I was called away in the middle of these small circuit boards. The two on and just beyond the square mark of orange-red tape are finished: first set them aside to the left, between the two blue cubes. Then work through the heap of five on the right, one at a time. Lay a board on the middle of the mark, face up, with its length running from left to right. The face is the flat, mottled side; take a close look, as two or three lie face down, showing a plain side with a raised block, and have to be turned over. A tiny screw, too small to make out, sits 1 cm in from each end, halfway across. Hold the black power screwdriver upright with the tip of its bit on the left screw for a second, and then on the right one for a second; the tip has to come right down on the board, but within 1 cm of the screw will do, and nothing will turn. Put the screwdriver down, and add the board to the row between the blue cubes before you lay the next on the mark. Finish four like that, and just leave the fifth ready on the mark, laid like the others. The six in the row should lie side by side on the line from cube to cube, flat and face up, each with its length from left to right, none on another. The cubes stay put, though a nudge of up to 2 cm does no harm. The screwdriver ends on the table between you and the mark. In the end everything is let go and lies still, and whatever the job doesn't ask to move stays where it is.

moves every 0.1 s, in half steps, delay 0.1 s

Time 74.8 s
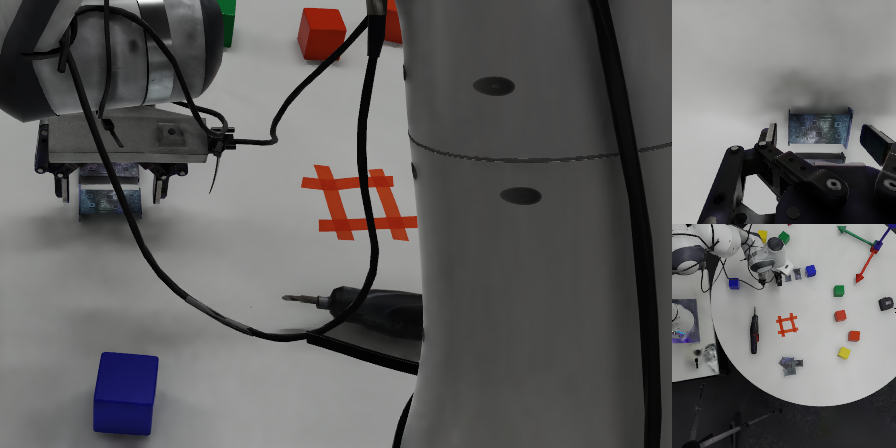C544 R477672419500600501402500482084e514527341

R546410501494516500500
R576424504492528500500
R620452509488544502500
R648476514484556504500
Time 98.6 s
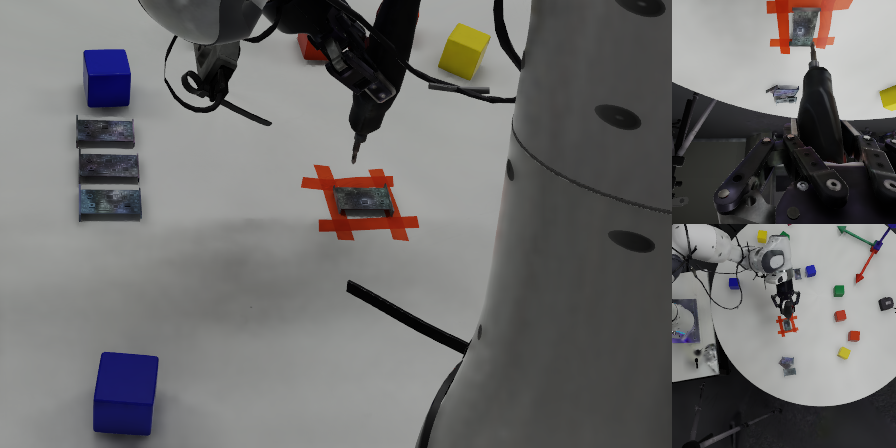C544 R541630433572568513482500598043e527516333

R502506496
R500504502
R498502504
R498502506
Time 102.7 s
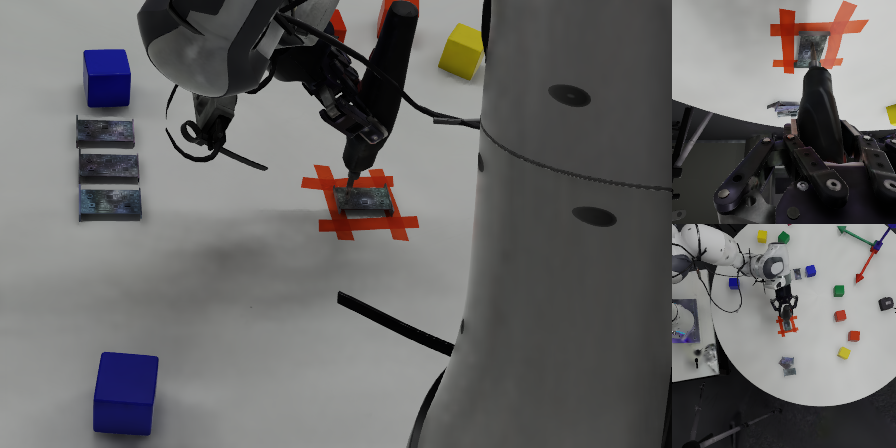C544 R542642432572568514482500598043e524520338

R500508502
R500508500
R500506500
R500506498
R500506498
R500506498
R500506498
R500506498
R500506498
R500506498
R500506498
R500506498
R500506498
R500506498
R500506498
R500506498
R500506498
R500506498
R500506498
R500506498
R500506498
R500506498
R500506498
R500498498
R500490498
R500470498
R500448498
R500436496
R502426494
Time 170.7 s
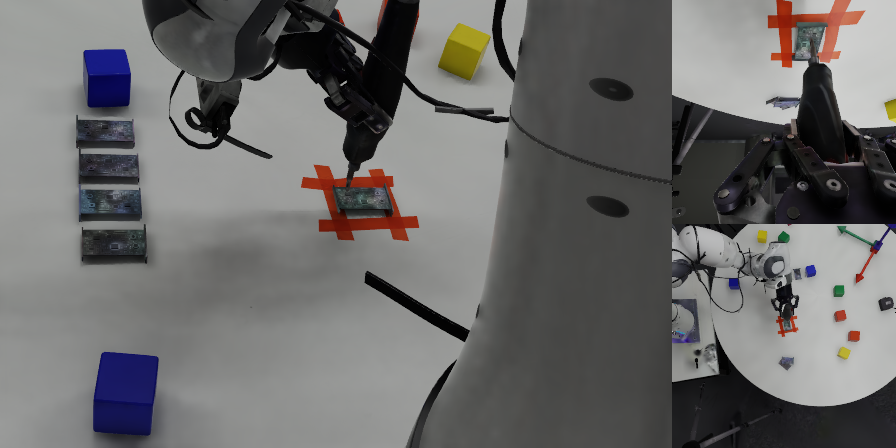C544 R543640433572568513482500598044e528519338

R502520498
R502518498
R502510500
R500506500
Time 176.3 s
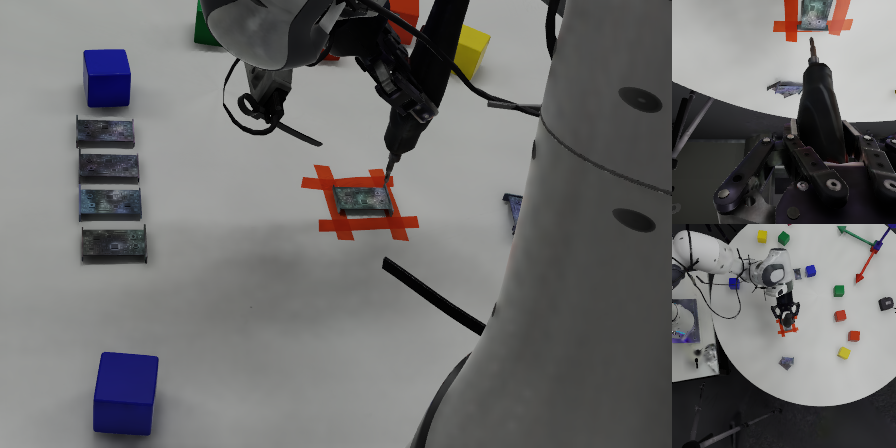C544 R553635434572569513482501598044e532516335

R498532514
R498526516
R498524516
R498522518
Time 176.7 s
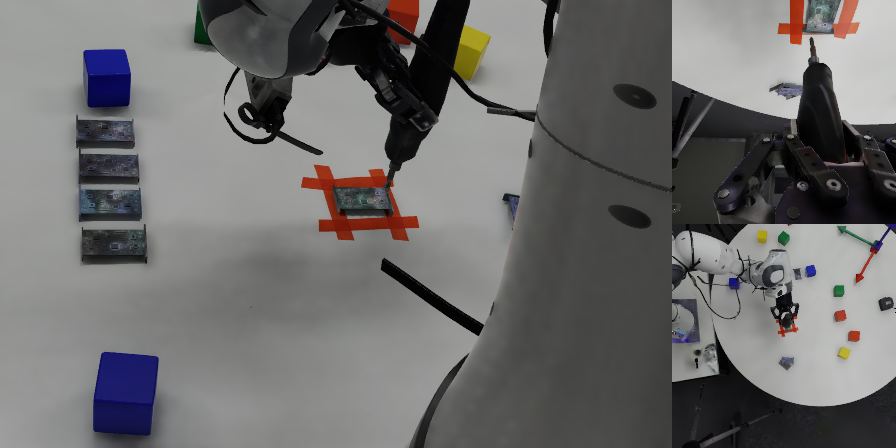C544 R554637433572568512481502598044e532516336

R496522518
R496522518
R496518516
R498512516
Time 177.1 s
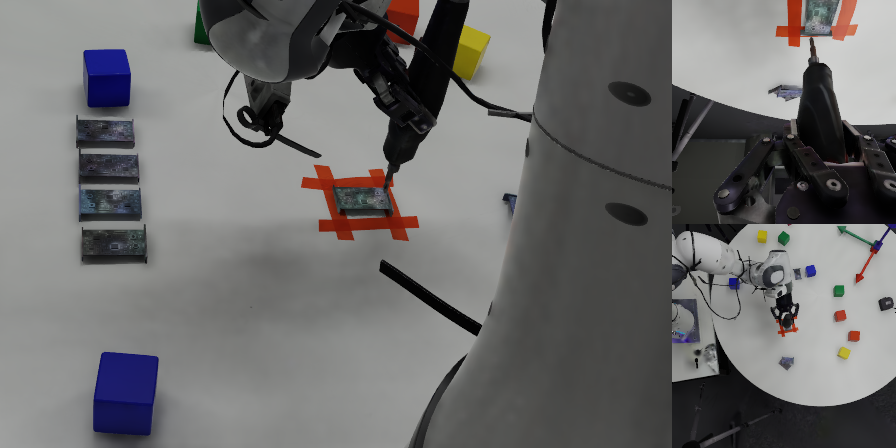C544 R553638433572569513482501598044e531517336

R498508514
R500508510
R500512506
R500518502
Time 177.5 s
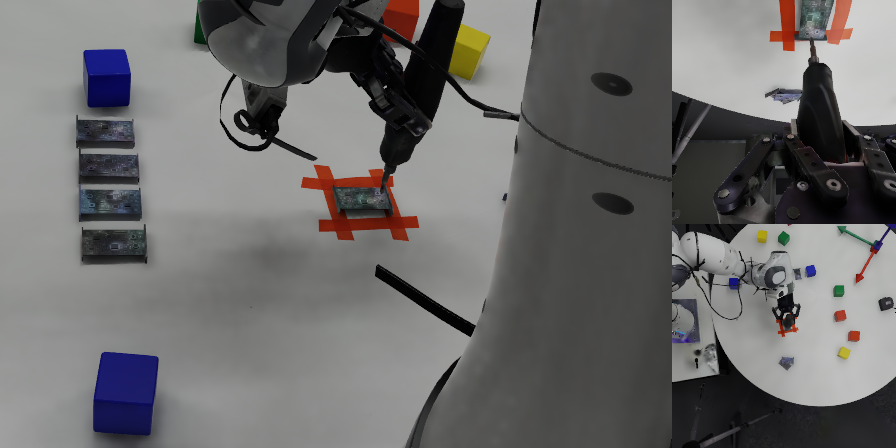C544 R553640435572568513482500598044e531518338

R500518500
R500516500
R500508500
R500506500
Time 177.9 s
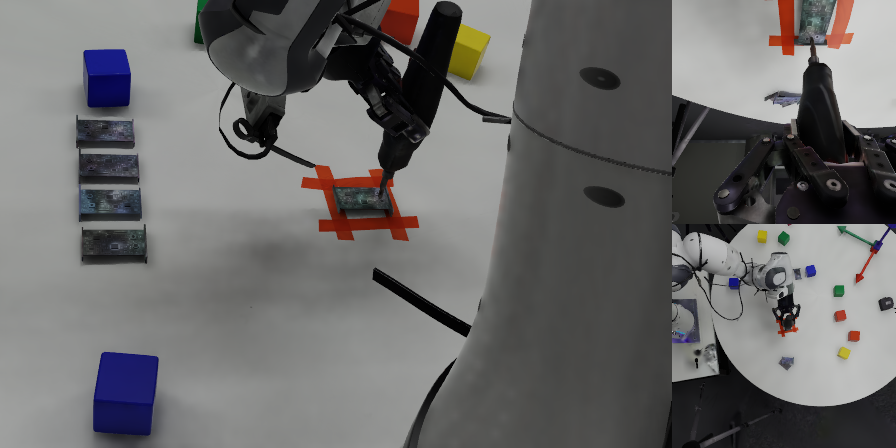C544 R553642435572568513482500598044e530519339

R500506500
R500506500
R500506500
R500506500
R500506500
R500506500
R500506500
R500506500
R500506500
R498506500
R498506500
R498506500
R498506500
R498506500
R498506500
R498506500
R498506500
R498506500
R498506500
R498506500
R498506500
R498506500
R498506500
R498506500
R498506500
R498506500
R498490500
R498474500
R498440500
R498404500
R498400492498500506490
R501404476496502512490
R503436450491502528490
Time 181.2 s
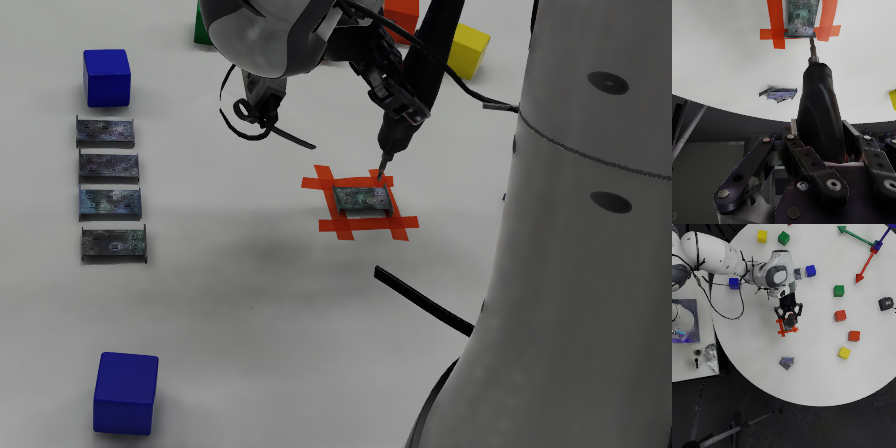C544 R552636438570570515482497598044e532517337

R508464430489502542490
R508490410488502558490
R511500398488502568490
R509502390490502574490
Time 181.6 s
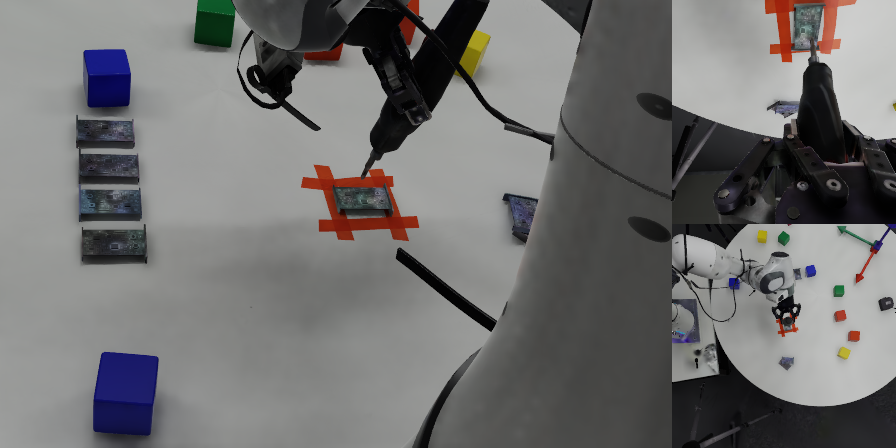C544 R552638432551585509487497599044e537513331

R503500390492502576490
R497500390494500576490
R493502392496500576490
R491502394496498576490
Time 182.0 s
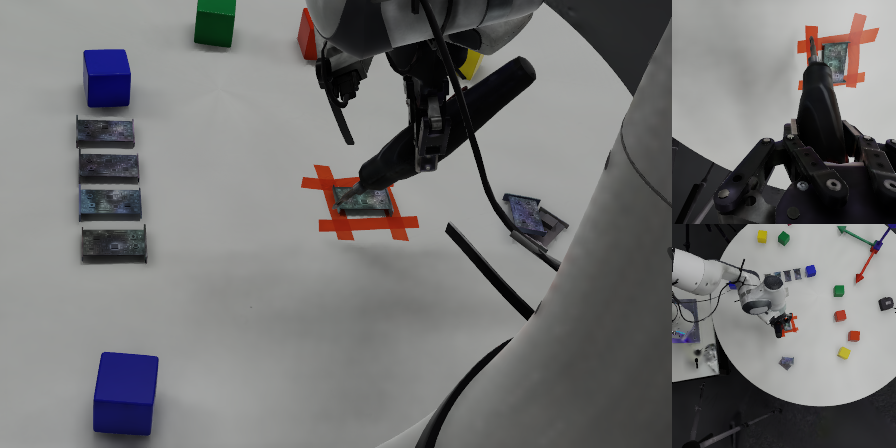C544 R554644420514599503493498600044e544509325

R489504398498498576490
R489504402500498576490
R484502406500500576490
R480502405498500578490
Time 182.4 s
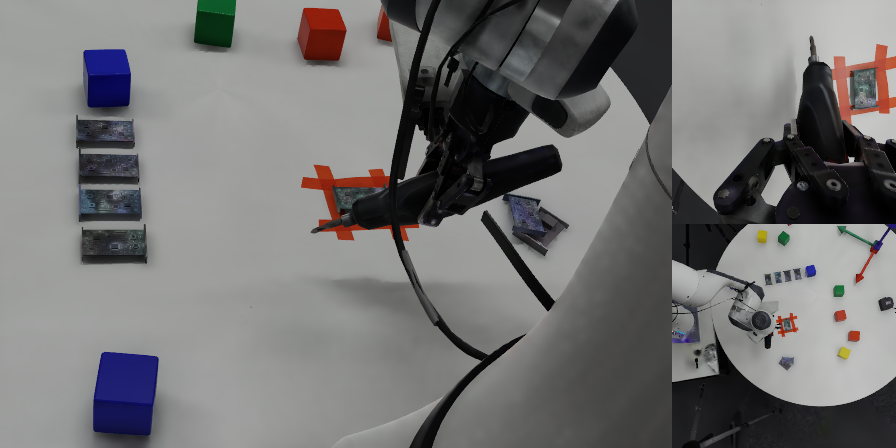C544 R555650408481598500497499600044e548508322

R478502413500500580490
R476508427500500572490
R476512441502500566490
R473518465505498550490
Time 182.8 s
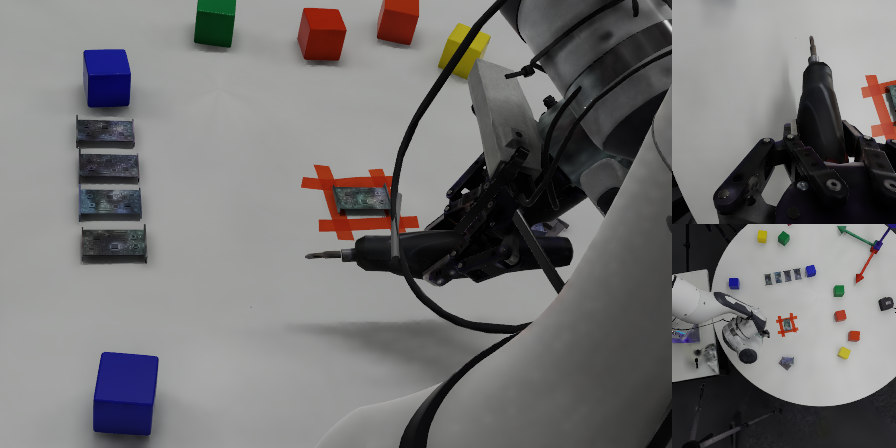C544 R555655393445583498500503600044e554510326

R472522487505496536490
R472522503507496524490
R472518511508496518490
R472506515508498514490
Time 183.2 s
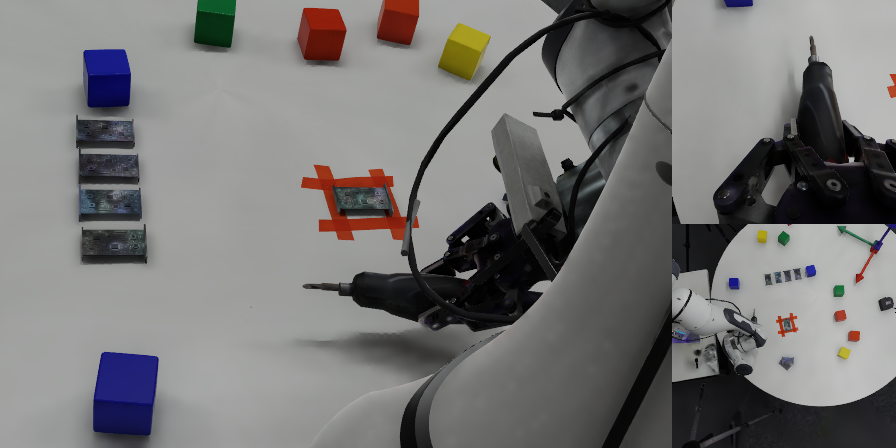C544 R555663389437577497500504600044e557515333

R474494515508498514490
R474480515508498512490
R474472515510498512490
R474466513510498512490
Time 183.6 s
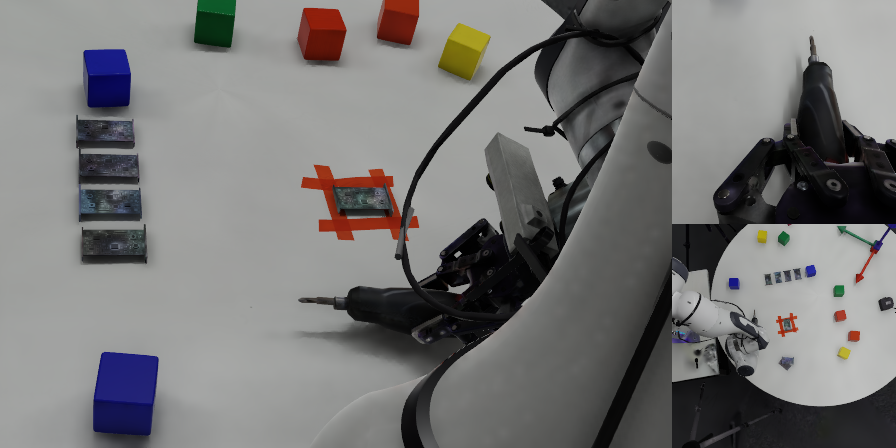C544 R555668389436577496499504600044e558518338

R472464513510498512490
R472464511508500512490
R472464511508500512490
R478466509508500510490
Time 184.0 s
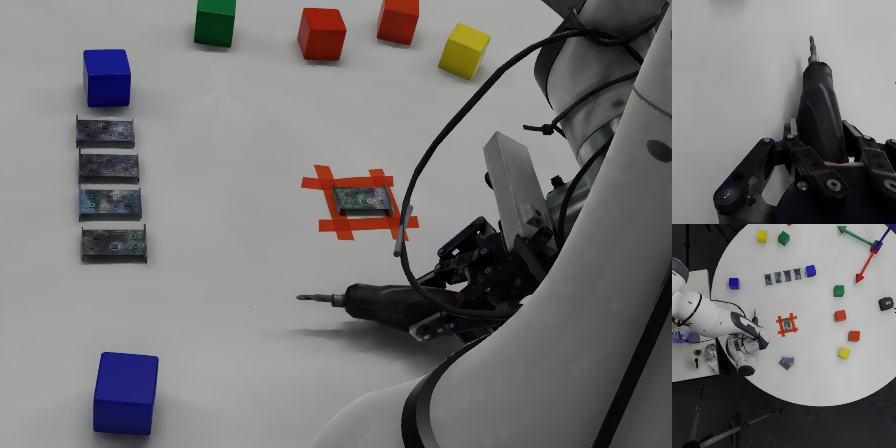C544 R554667390435576497499503600044e558518338

R486470506506500506490
R494476500
R496484496
R496494492
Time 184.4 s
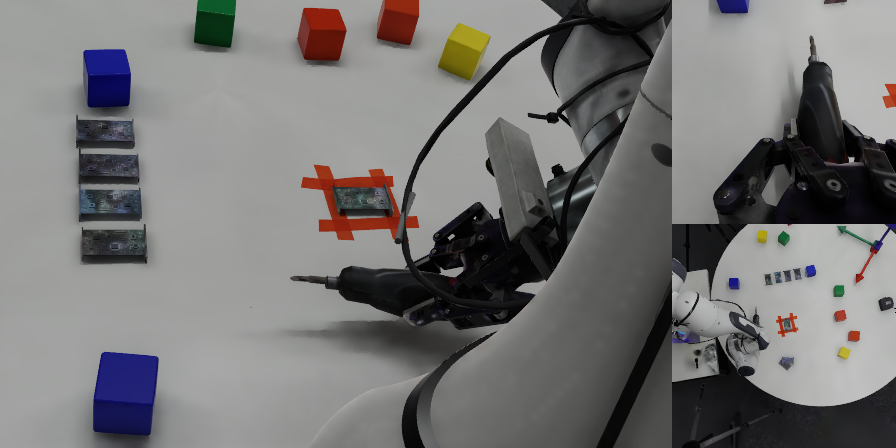C544 R552664392432573499499500600044e559517337

R496500490
R496504492
R500506494
R502504498
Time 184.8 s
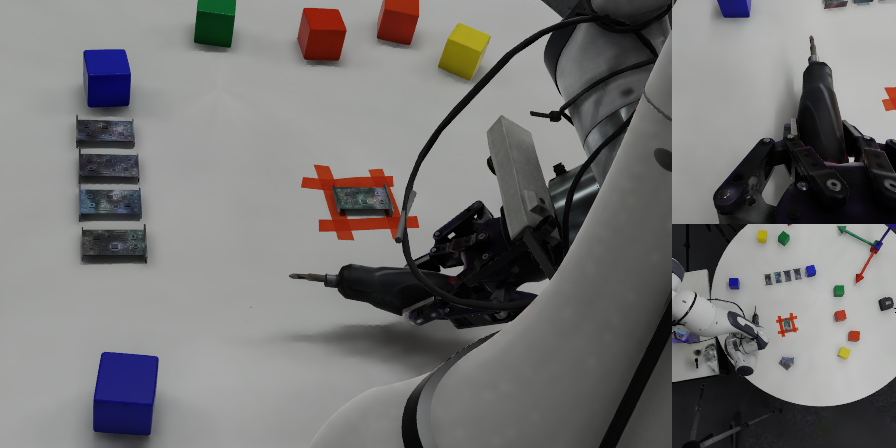C544 R552663391432573499499500600044e558516335

R502504500
R504502502
R504502502
R504502502
R504502502
R502502502
hold
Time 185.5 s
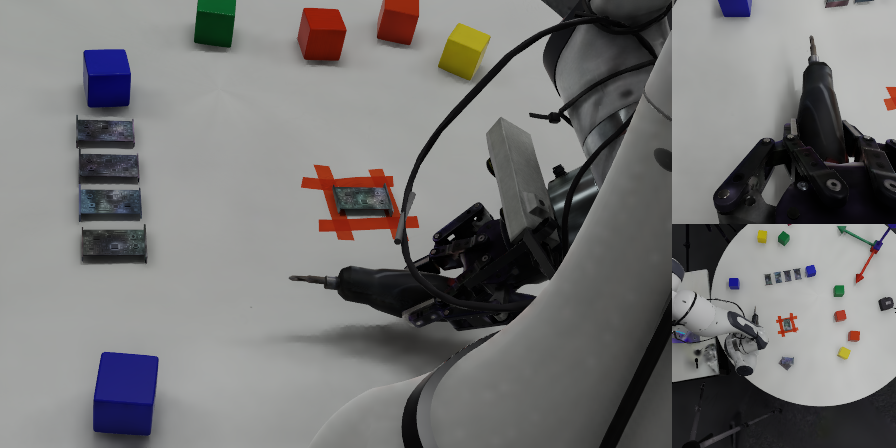C544 R552663391432573499499500600044e558516335

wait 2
R500504500
R500508500
R500518500
R500526500
R498536500
R498542500
R498542502
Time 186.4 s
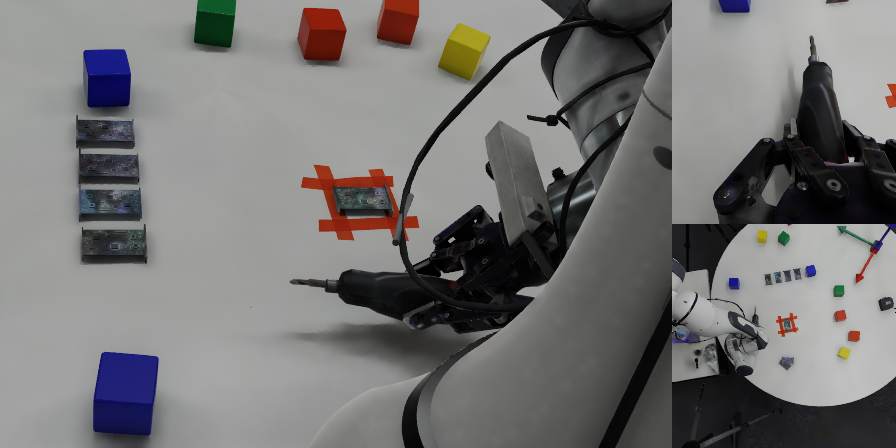C544 R552665391433574499499500600044e559517336

R500538504
R500532506
R502526510
R502520512500500502540
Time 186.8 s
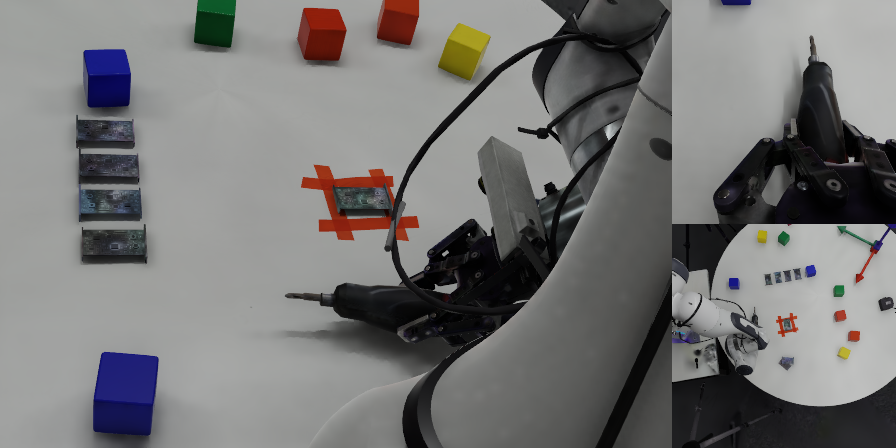C544 R552668390433574499499500600044e559518338

R502516512500500502540
R502516512500500502540
R502516510500500502535
R502516506500500502526
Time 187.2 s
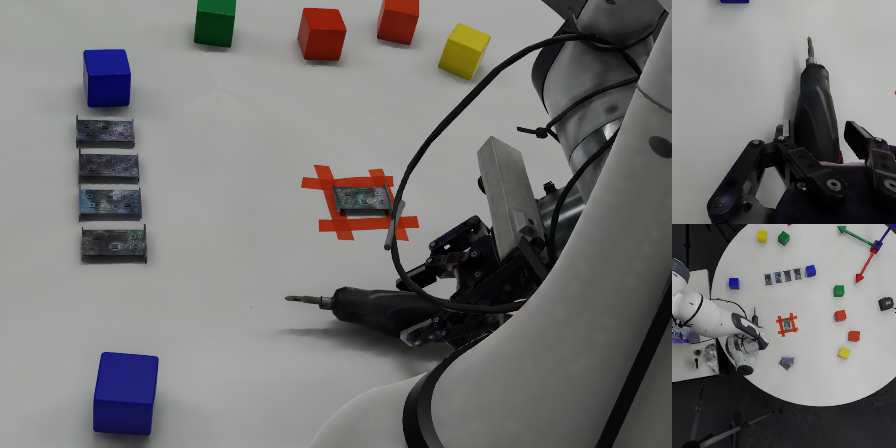C544 R552668391433574499499500600062e559519339

R500518504500500502518
R500516502498500502510
R500512500
R502506500
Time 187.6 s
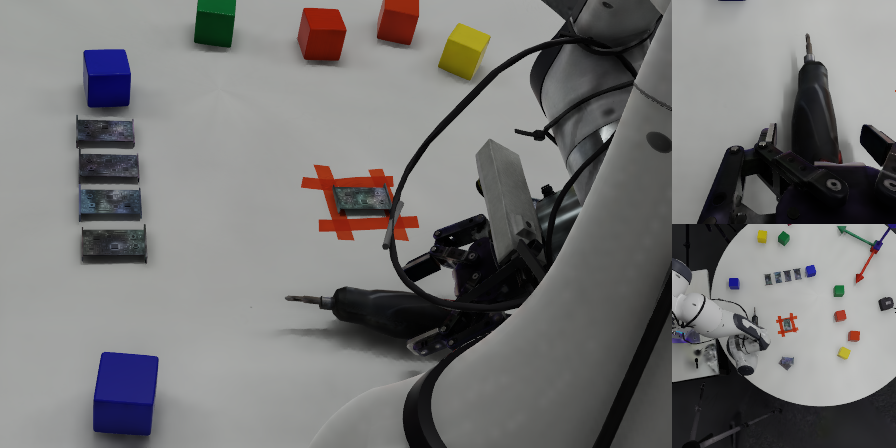C544 R552670391433574499499500600085e559520340

hold
R500494500
R500492500
R498494498
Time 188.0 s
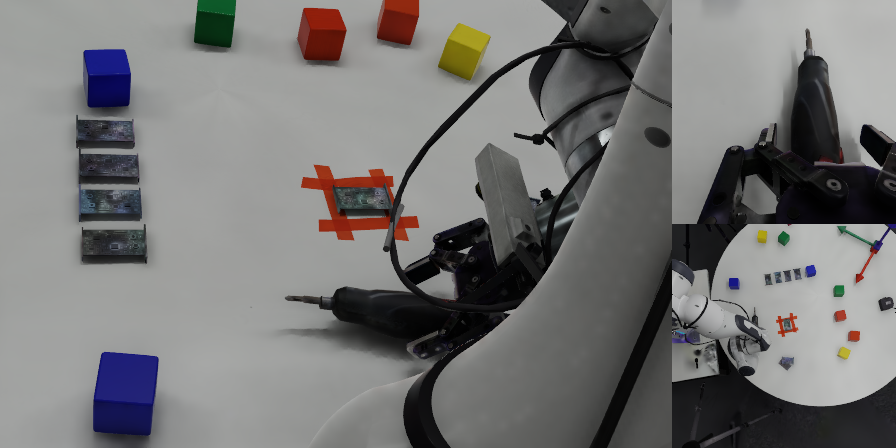C544 R552671391432574499499501600085e560521341

R498494498
R498494498
R498480498
R500464498
R500436502502496498500
R500410502502492496500
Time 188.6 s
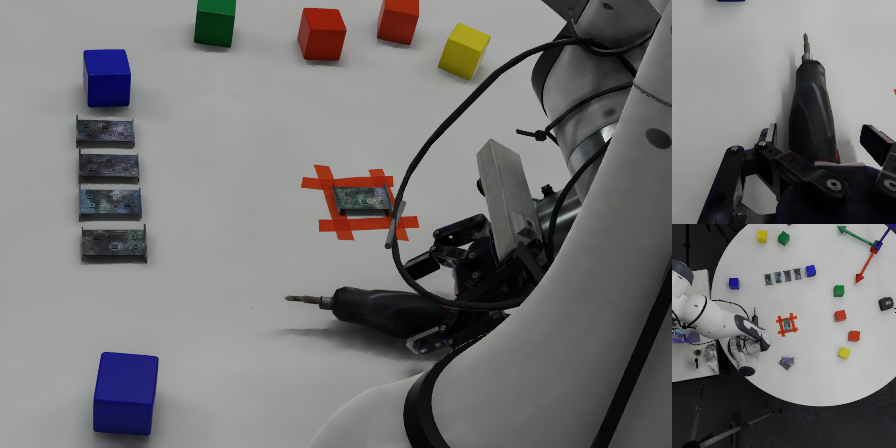C544 R552669392432573499498500600085e559520340

R498420514508474488500
R495440526514458482500
R487472546523434475500
R480500564531416469500
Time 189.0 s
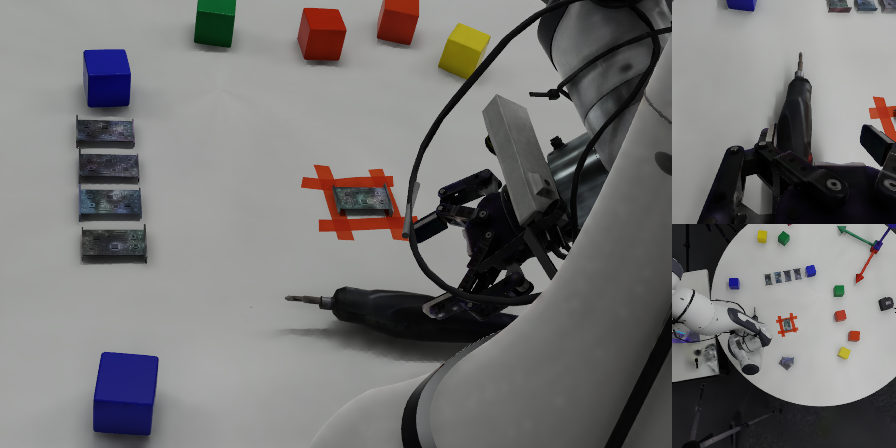C544 R552659396435576495484493598085e557516335

R480520580535406465500
R484532588537402463500
R488538592539400463500
R492540596539400463500
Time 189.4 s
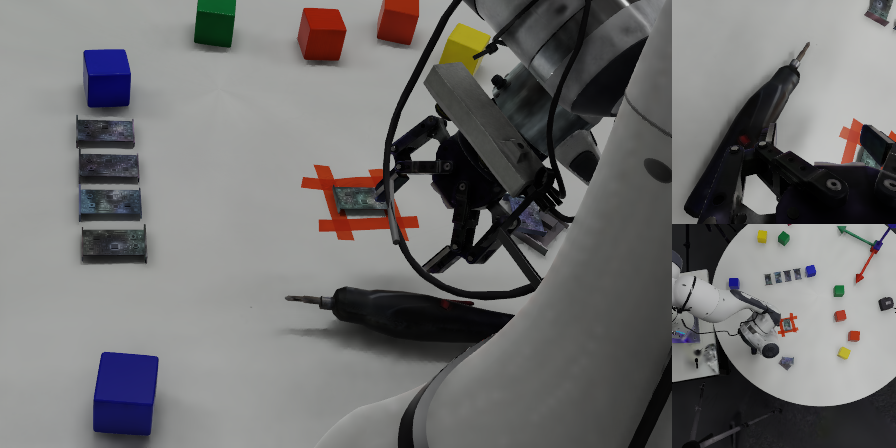C544 R548658406454587484440483578085e552516337

R493540598539400463500
R493536600539400463500
R491534600539400465500
R489532600539400465500
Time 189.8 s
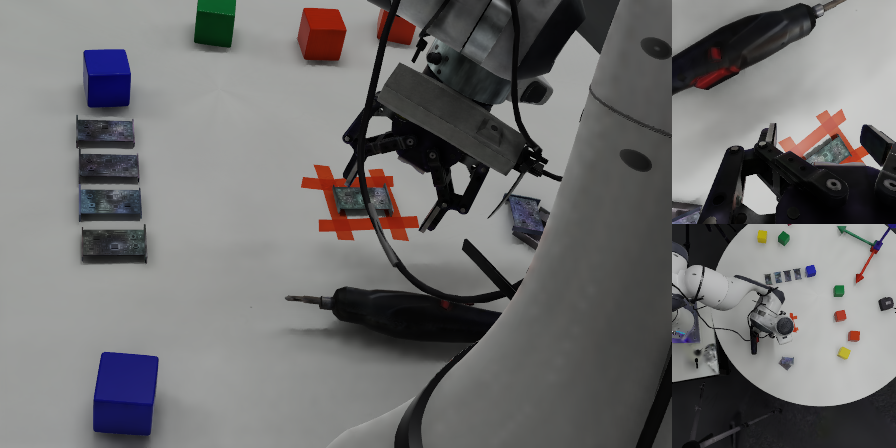C544 R546662421482597486405486528085e546520342

R492536586533416471500
R492540572527430475500
R497548550518454484500
R499552536512472488500
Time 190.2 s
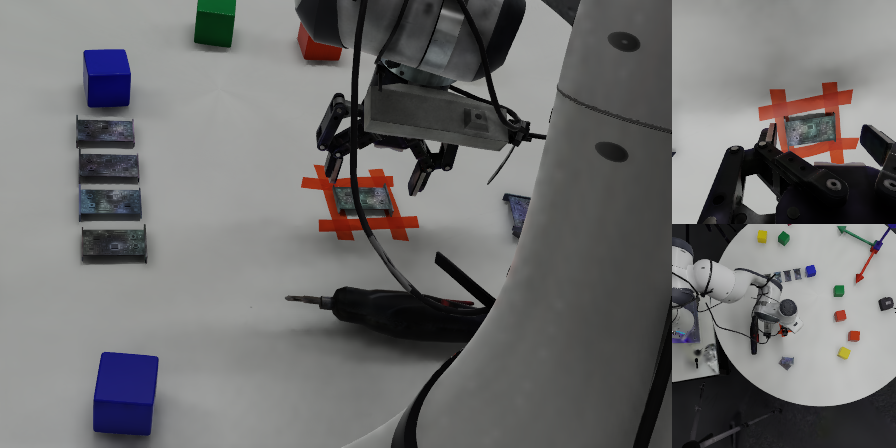C544 R545667431497600497400497491085e542523346

R501544524506484492500
R499536520504488494500
R497522520504492496500
R495512520504492496500
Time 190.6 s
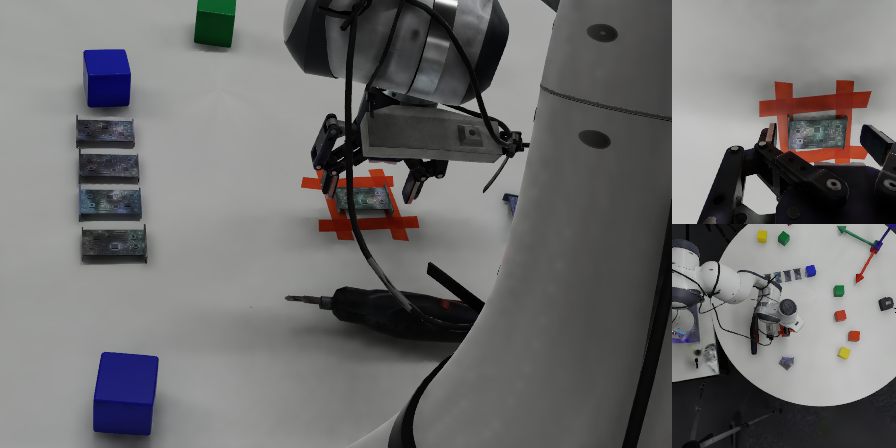C544 R545672431498600497401498486085e542526349

R496506518506494496500
R496504516506494496500
R496504516504494496500
R496504514504494496500
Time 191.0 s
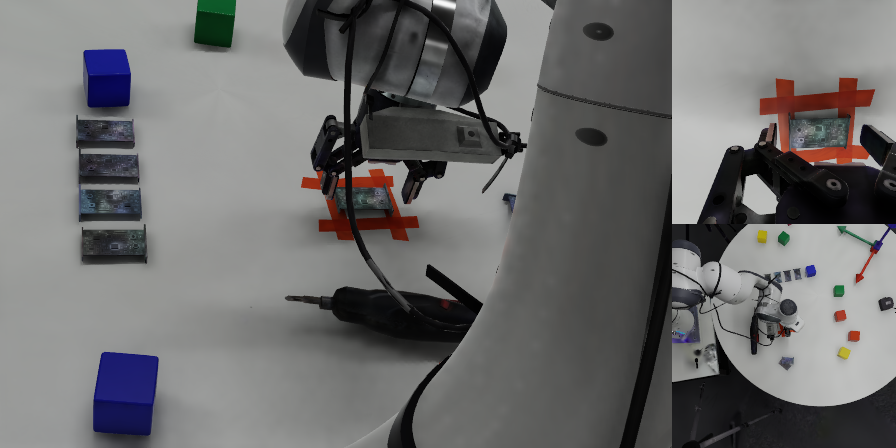C544 R546672432499600498401498485085e541527350

R496504512504496496500
R498504508
R500504504
R504502502
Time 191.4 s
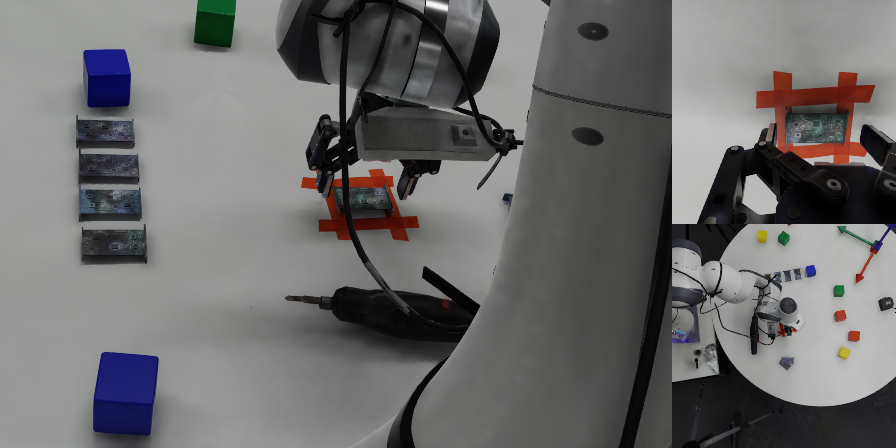C544 R544673433500600500401500483085e541527350

R504500500
R504498500
hold
hold
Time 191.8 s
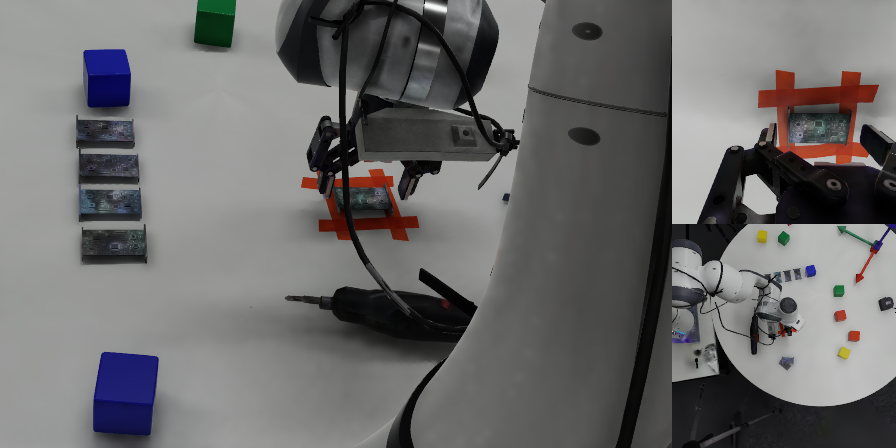C544 R545673434500600500401500483085e540527350

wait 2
R498500498
hold
R498504498
R500508498498498500500
R500508498
